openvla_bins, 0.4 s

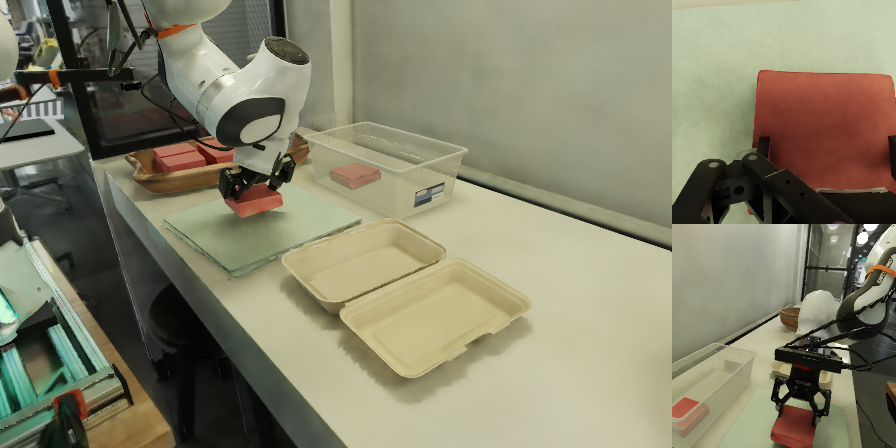R -167 -48 909, -29 58 76, 81 -27 52, 78. Camera 409, -5 -89 -45

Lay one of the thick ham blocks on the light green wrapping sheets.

128 136 132 129 127 129 108
